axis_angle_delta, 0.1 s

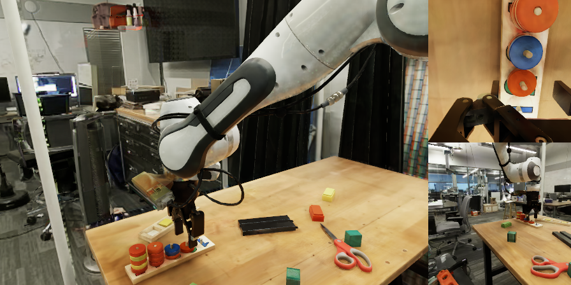R 628 75 42, 1 0 -100, 99 -16 1, 60. Camera 123 459 447, 70 -67 -25, -70 -71 -2

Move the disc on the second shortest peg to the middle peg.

position: -0.3 -0.1 -0.9; rotation: 0.44 0.11 -0.89 0.2; gripper: 6.0
